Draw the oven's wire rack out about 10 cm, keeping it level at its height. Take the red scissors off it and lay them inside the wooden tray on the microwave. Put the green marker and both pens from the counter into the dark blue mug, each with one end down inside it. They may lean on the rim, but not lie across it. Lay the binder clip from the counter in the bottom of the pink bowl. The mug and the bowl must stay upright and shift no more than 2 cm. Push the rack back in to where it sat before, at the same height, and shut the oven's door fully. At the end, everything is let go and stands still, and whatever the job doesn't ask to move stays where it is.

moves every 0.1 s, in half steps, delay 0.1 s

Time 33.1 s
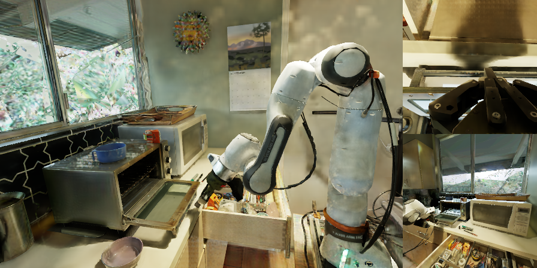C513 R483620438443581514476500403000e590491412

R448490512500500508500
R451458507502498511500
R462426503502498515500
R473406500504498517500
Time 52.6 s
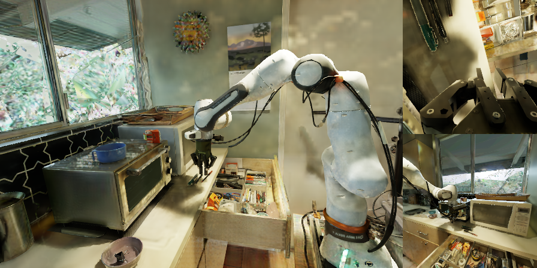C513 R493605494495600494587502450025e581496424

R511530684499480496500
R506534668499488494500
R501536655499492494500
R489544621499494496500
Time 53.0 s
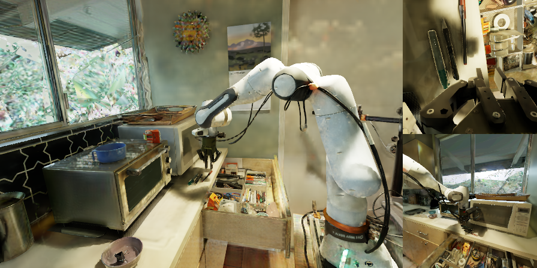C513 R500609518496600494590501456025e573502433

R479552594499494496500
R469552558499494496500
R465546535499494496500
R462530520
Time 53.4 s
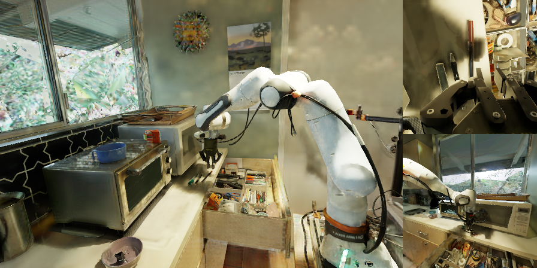C513 R501616528498600494590499456025e567508439

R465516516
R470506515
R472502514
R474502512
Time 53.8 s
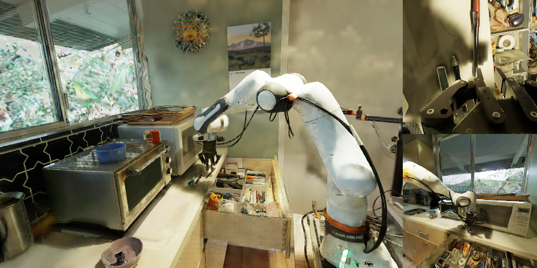C513 R500617528498600494590499457025e565509440

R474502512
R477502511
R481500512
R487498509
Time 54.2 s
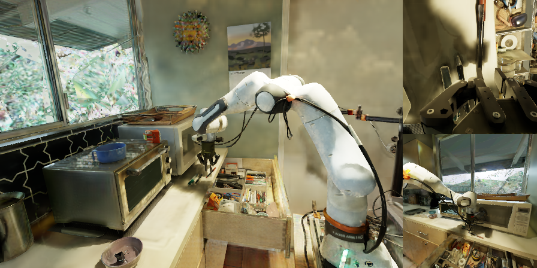C513 R498618529498600493591499458025e564511441

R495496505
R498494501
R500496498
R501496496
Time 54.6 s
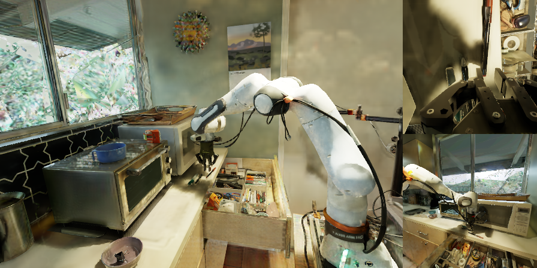C513 R496618530498600493591499458025e563512442

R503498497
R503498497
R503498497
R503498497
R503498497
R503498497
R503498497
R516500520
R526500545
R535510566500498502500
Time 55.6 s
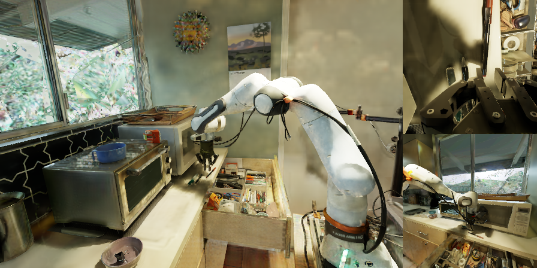C513 R499618533498600493591499458025e564512444

R536520581
R520538561
R503552538
R487554518
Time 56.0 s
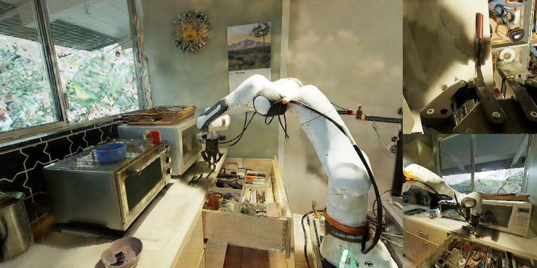C513 R505620540497600492591500458025e564514447

R481548512
R480536514
R485526519506498499500
R487522521506498501500
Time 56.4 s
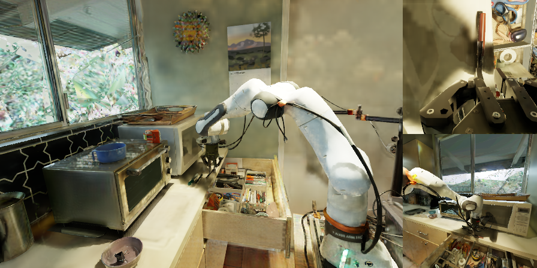C513 R504625539498600491591498459025e563516448

R489524520506498501500
R489524520506498501500
R489524520506500501500
R491524520506500501474
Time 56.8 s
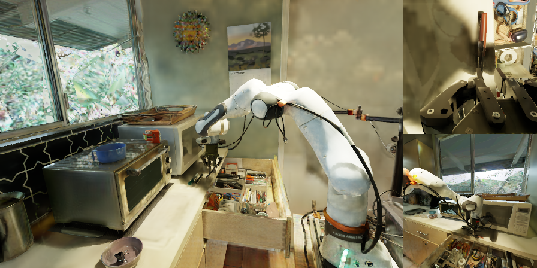C513 R503625539498600491591499459024e563517448

R491522518506500499474
R491520518506500499477
R491516518506500501487
R492514517504500501493
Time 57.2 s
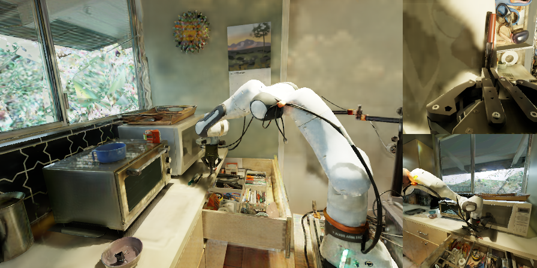C513 R503626540497600492591499459007e562517449

R495514513502500499493
R496514507502500499493
R499514506
R499514504
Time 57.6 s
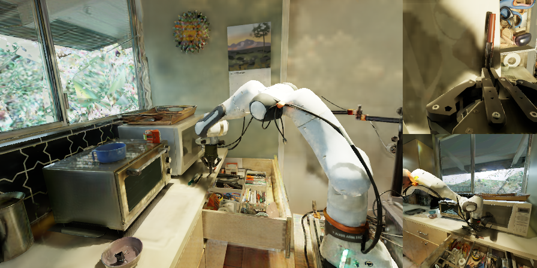C513 R502626541497600493591500460007e562517449

R501514502
R501514502
R502514500
R502514500
R502514500
R502514500
R502514500
R502514500
R502514500
R502514500
R502514500
R502514500
R502514500
R502514500
R502514500
R508486500
R515458498
R508412477497508503493
R499368454496514507493
R479332417490526514493
R463314382485534519493
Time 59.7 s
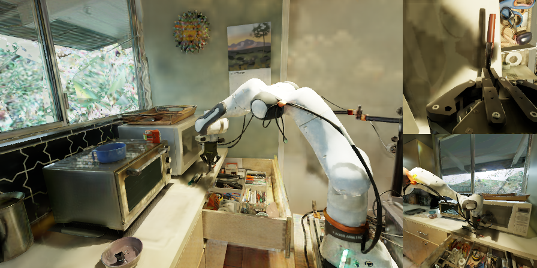C513 R500617541493600494589503455007e565514446

R451316356482540522493
R450326342480542524493
R453336338478542523493
R457342339478542523493
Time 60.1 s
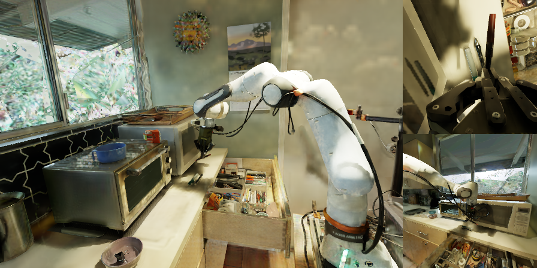C513 R487593525480598492578511439007e573504437

R460344342478542523493
R462346344478542523493
R459348348479544526493
R456352351481544526493
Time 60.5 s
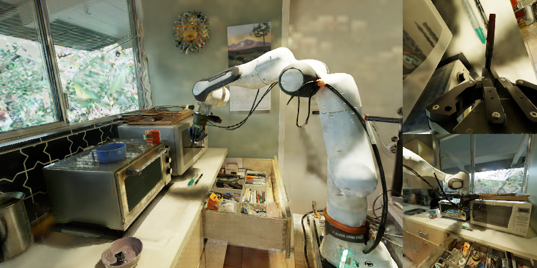C513 R476571506466593489562514423007e582496428

R449360354481544526493
R443368354481544526493
R432382356481544526493
R424392358481544526493
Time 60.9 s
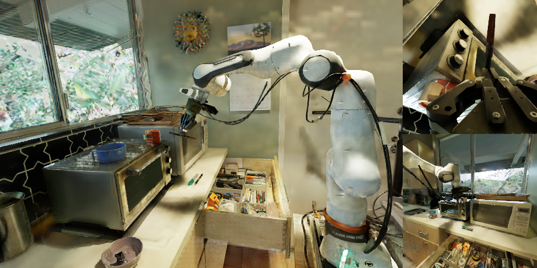C513 R463552487451587492542515411007e590492421

R413408361482544524493
R405420366482542524493
R398432372482542522493
R392442379485542521493
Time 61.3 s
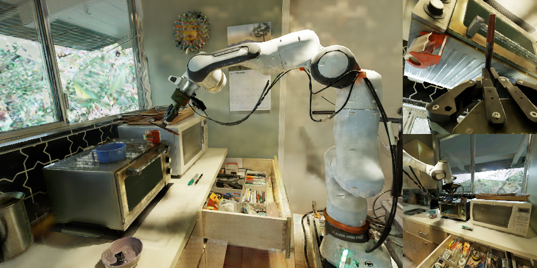C513 R445539467438578495521511403007e591491417

R384448385487542519493
R375450389487542519493
R365450397487542521493
R357450403487542521493
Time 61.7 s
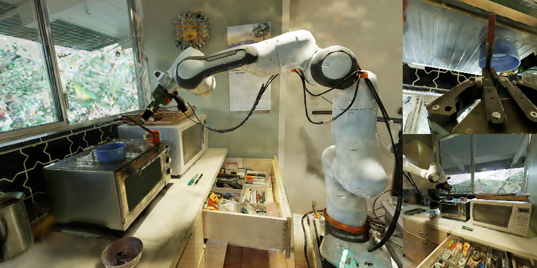C513 R426533448429571504499505400007e584493414

R351462437490532516493
R344474464493522511493
R358498498498512508493
R372520518501508504493
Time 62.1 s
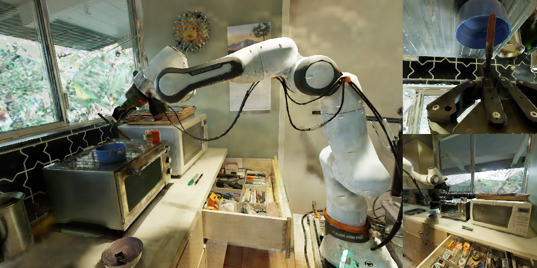C513 R405531439425566508487498401007e570499414

R421544518504506501493
R466552512504504499493
R503544505
R527534500
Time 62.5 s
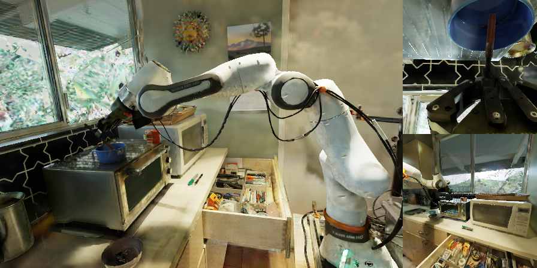C513 R394544441425565509486498401007e558507415

R538522497
R543516494
R543502494
R541494492
